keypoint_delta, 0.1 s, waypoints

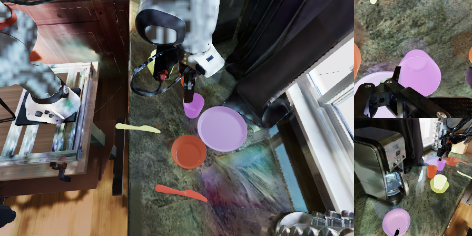R 37 558 385, -3 100 -2, 5 2 100, 88. Camera 676, 0 89 45, 100 0 0

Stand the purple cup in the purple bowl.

R514499486498503505512498504
